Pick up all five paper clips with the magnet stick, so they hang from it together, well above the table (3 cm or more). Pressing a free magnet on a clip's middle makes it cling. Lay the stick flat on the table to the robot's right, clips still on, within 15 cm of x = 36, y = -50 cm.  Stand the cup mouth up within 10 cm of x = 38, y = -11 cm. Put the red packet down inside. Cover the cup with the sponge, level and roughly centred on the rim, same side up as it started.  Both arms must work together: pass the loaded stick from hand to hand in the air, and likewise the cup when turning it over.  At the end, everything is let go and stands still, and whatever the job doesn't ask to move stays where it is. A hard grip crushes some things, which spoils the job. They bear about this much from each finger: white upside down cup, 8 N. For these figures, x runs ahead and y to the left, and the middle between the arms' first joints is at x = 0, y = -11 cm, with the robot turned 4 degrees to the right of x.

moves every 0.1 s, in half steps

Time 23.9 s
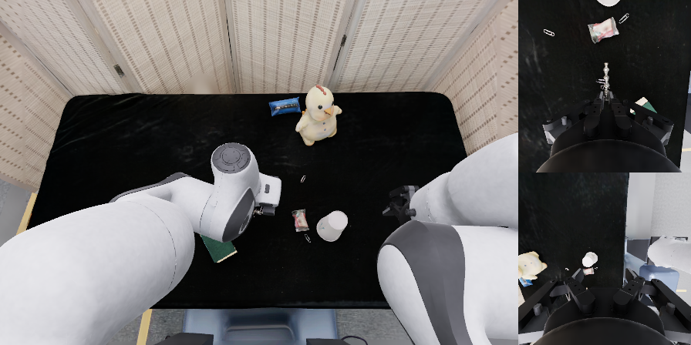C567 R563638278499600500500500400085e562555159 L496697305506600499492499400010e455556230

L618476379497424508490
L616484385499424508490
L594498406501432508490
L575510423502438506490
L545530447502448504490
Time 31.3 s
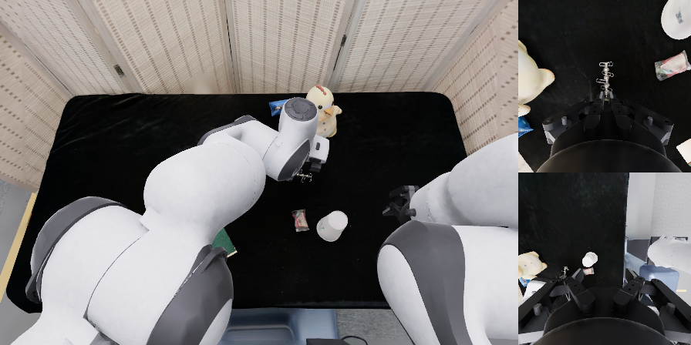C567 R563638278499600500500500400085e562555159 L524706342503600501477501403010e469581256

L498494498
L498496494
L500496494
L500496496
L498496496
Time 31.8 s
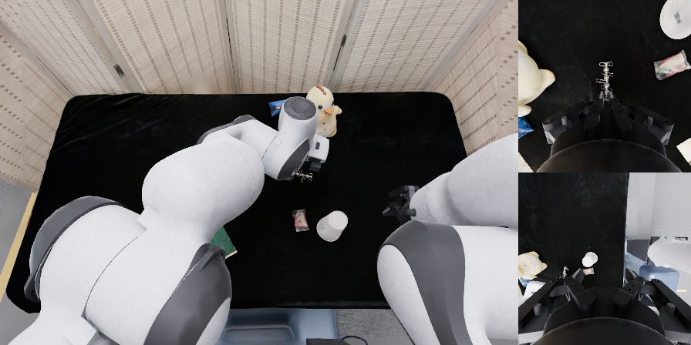C567 R563638278499600500500500400085e562555159 L524706342503600501476501403010e468581256

L498496496
L496496496
L496498496
L496500496
L496502496
L496502496
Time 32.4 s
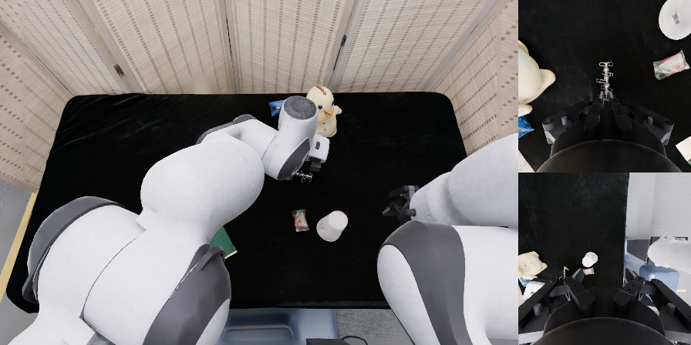C567 R563638278499600500500500400085e562555159 L524705342503600501476501403010e468581256

hold
hold
hold
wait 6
L495500510
L489500517
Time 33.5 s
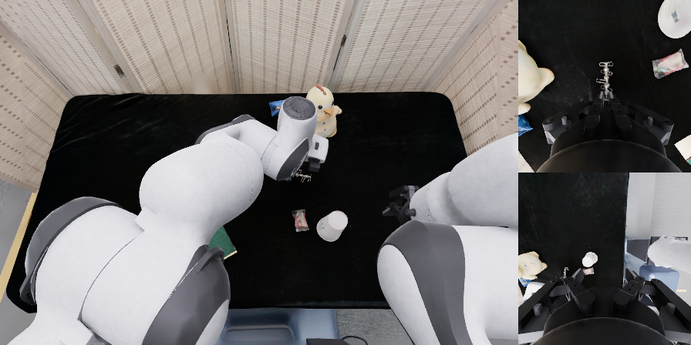C567 R563638278499600500500500400085e562555159 L523705341502600500477501403010e468580256

L483502523
L478500529
L486500525
L495500520
L503500516
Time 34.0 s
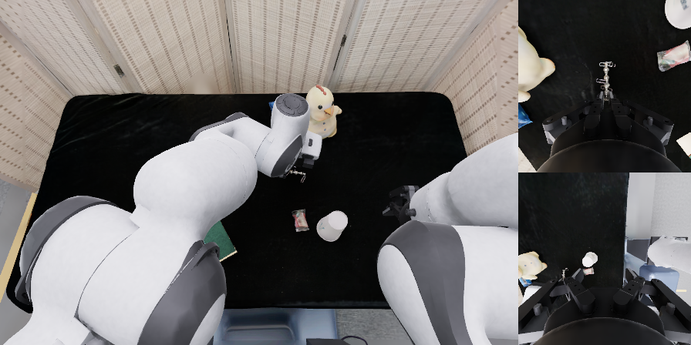C567 R563638278499600500500500400085e562555159 L519705344502600501478501402010e467580256

L507500512
L507500512
L507500512
L507502510
L505504508
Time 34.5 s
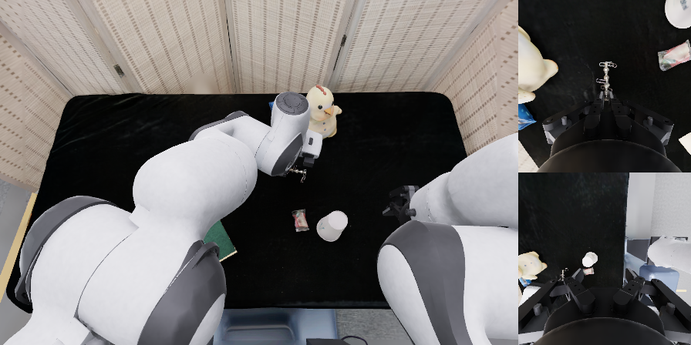C567 R563638278499600500500500400085e562555159 L519704345502600502477502403010e467580257

L504508504
L504508502
L504508500
L504506498
L502502498
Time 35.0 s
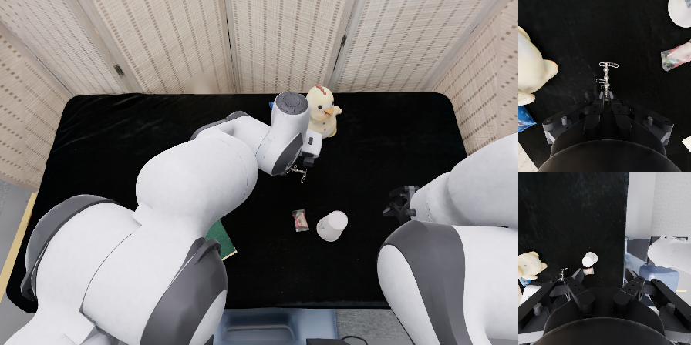C567 R563638278499600500500500400085e562555159 L520706346503600501477502403010e467581257

hold
hold
hold
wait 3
L507498490
L515498483498500498490
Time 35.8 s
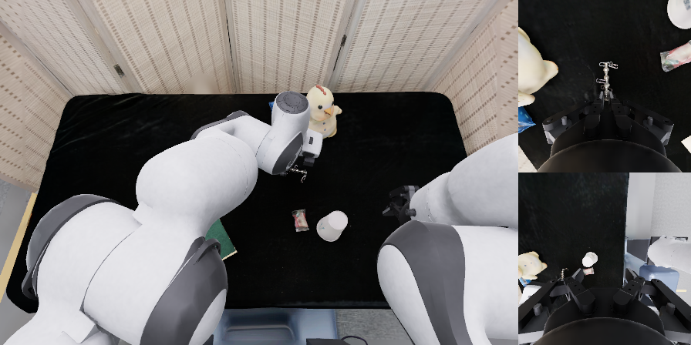C567 R563638278499600500500500400085e562555159 L520705345503600501477501403010e467582258

L520498475
L522498471
L514498475
L505498480
L499500484
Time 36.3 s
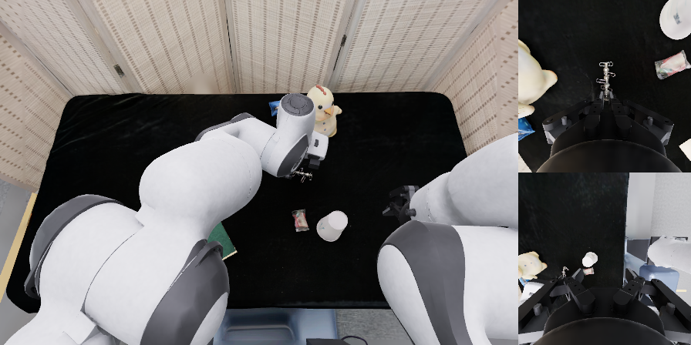C567 R563638278499600500500500400085e562555159 L524705343505600499475501403010e468582257

L495500488
L493500488
L495500488
L495498488
L497496492
L496492496
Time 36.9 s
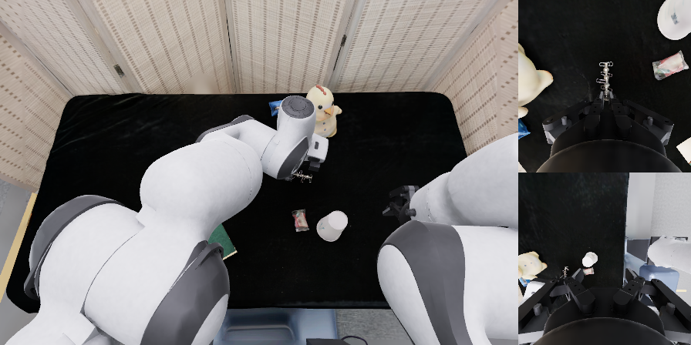C567 R563638278499600500500500400085e562555159 L524706341504600499476499403010e468581257

L496492500
L496494502
L498498504
hold
L502504502
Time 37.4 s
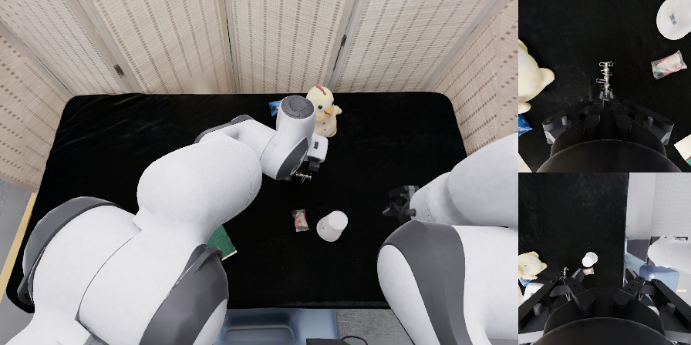C567 R563638278499600500500500400085e562555159 L523705341504600500477501403010e468580256

L502504502
L502504502
L502502502
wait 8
L502506504
L504512504
L506518506
L506522506498500502490
L505522508
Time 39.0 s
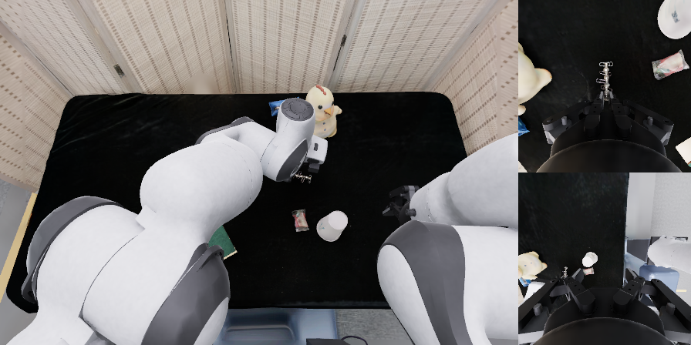C567 R563638278499600500500500400085e562555159 L523706341504600499477500403010e468581256

L507520510
L505518512
L505516512
L505512512
L503512510
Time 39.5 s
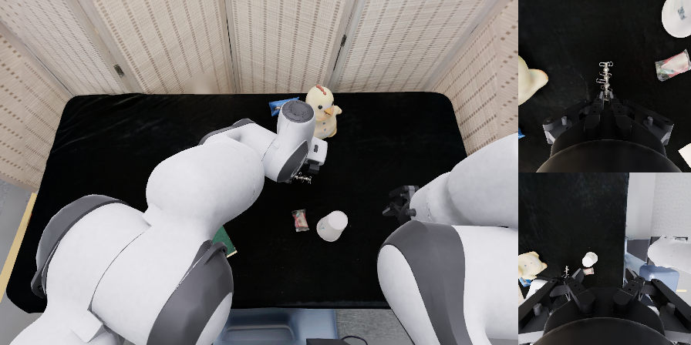C567 R563638278499600500500500400085e562555159 L524709341503600499477499403010e469583257

L503510510
L503508510
L503508510
L503506510
L503506510
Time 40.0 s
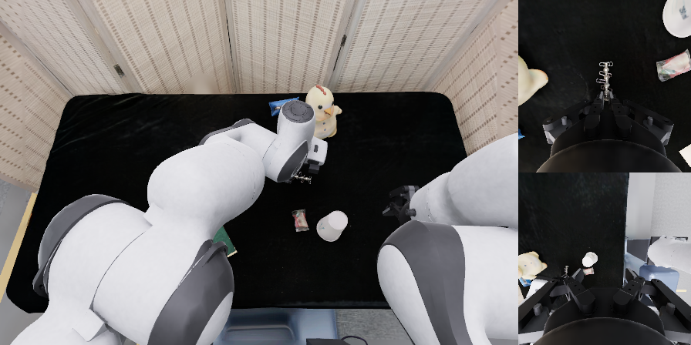C567 R563638278499600500500500400085e562555159 L524709341503600499477500403010e469583258

L503506508
L502506506
L500506502
L498506500
L496506498
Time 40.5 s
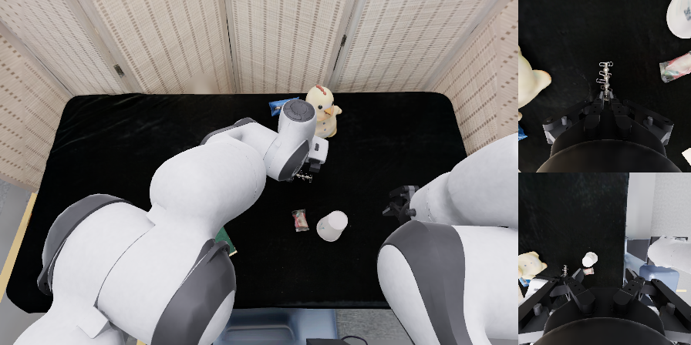C567 R563638278499600500500500400085e562554160 L525710342504600499477500403010e469584258

L496506498
R498518524499500508465 L496500498
R495538546499498518465 L496494498
R490568588500498532469 L507470490498496502490
R486594619497496544477 L515448483498490502490
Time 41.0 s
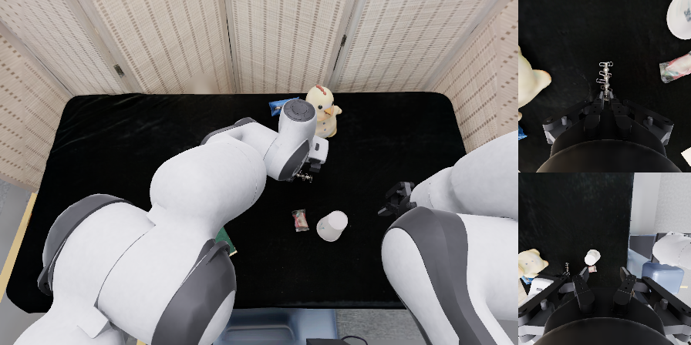C567 R563643283491600501500501400060e563552167 L525709342504600499478500402010e470583257

R485612643497494552486 L544416463498476502490
R486620657495494554495 L568386442498464502490
R489624668495494554500 L577378431498460502490
R491626674497494552500 L573380428498460500490
R493626676499494550500 L542414445498472500490
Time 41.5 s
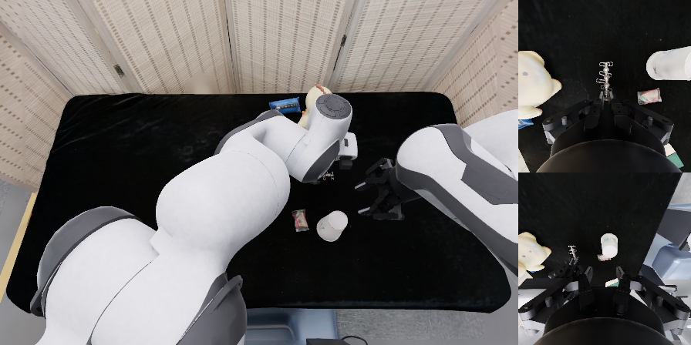C567 R560661304458591499501499400050e567547201 L538696336503600500497501400010e473578251

R493626674499494548500 L510446465498482500490
R492612654499492542500 L485472479496490500490
R493596634500492538500 L477484485496494500490
R500562594500492526500 L479486483496496498490
R500530560503494516500 L485486479
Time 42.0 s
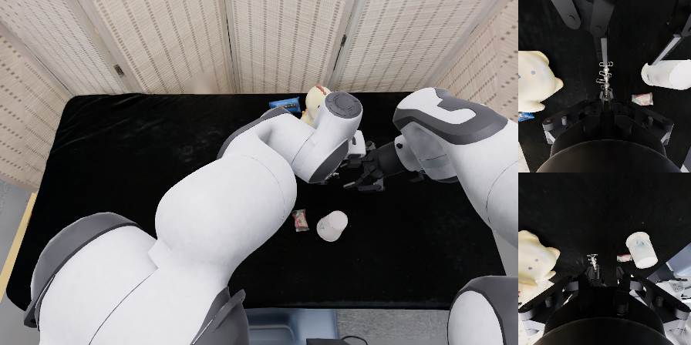C567 R559682328437577496503498400050e566560240 L541691334502600501504501400010e474576248

R500506536503496510500 L489484479
R495490522504498506500 L491484483
R493488514504498506500 L493486490
R495492510504500506500 L496492496
R498496506
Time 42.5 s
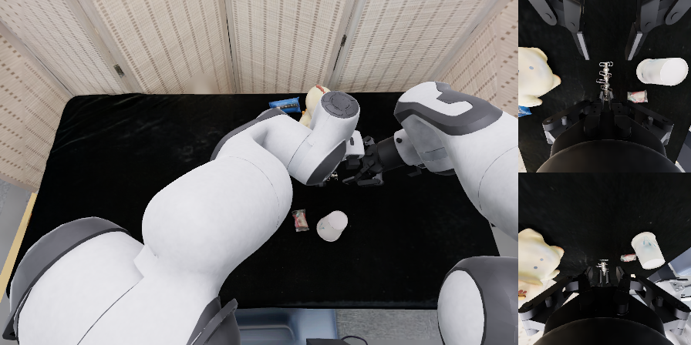C567 R558681332435576496505499400050e567562244 L539689331503600500506500400010e472573246

L502504500
L504506502
L506504502
R498504500 L506504504
R498504500 L506504504
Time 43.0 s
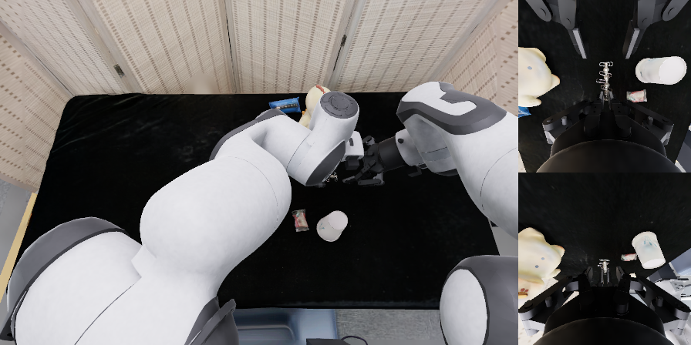C567 R558681332434575497504500400050e567563244 L539689331503600500505499400010e472573246

L506504506
L504504506
L504504506
L504504506
L504504506
L504504504
L504502504
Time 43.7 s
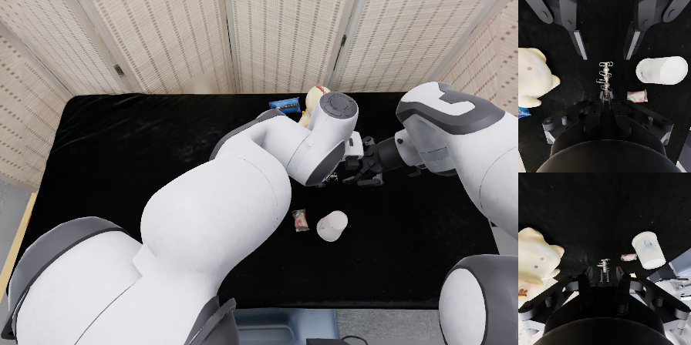C567 R558681332434575497505500400050e567563244 L539689331503600500505500400010e472573247

L504500504
L504498504
L504498502
hold
hold
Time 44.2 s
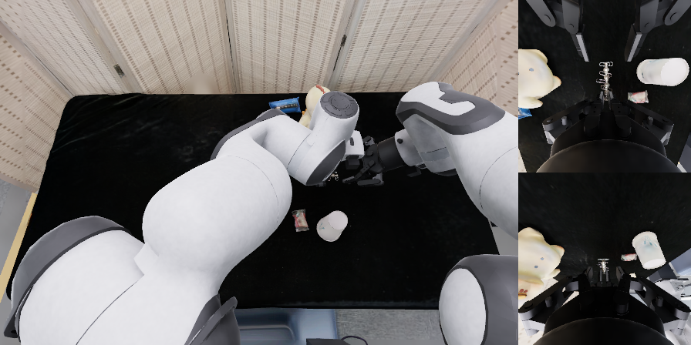C567 R558681332433575497505500400050e567563244 L540689331504600500505500400010e472573247

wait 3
R494508500
R488514501
R478524501
R470532502
R468534500
R470532498
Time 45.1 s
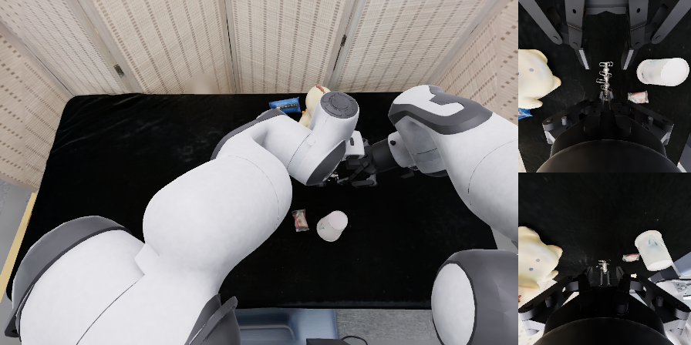C567 R555685333433574497504499400050e566564246 L540689331504600500505500400010e472573247

R478524497
R486518497
R492510495
R494506496
R494504496
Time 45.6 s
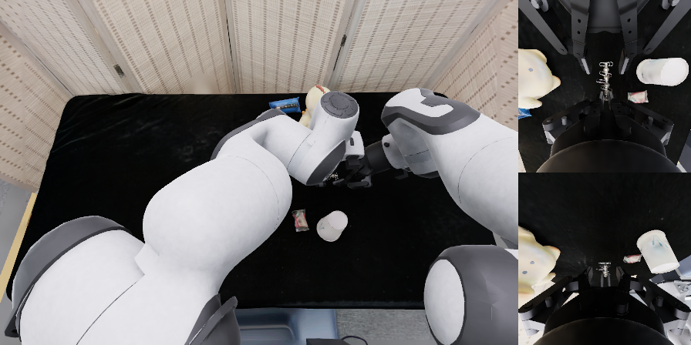C567 R553687333433574496505499400050e566565247 L540689331503600500505500400010e472573247

R494504496
R494504496
R494502496
R496502494
R496500496
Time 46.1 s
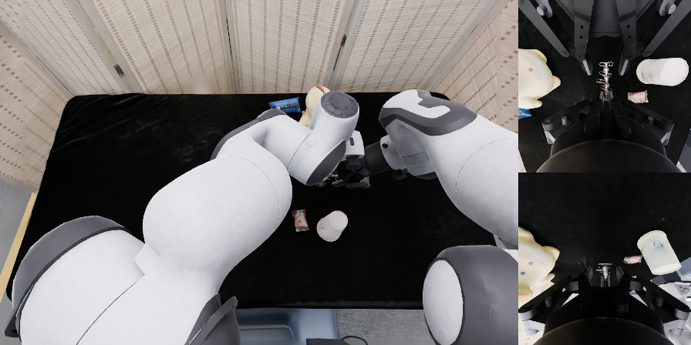C567 R552688332434575497505500400050e565565247 L540689331503600500505500400010e472573247

R498496496
R500494498
R500494498
R500494500
R500494498
R500496498
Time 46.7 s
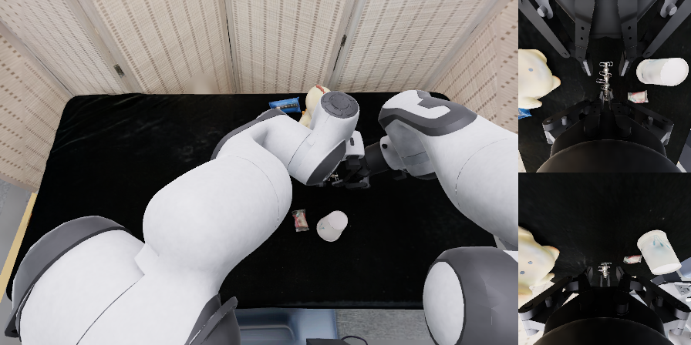C567 R552688332434575497505500400050e565565247 L540689331503600500505500400010e472573247

hold
hold
hold
R502502500500498498460
R502500502500498498460
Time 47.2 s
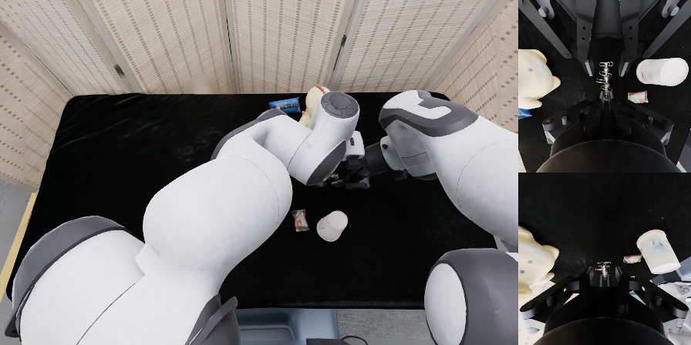C567 R552688332434575497504500400042e565564246 L540689331503600500505500400010e472573247

R502500500500498500460
R500500500500498500462
R500500500500498500471
R500500500500498500479
R500500500500500500488
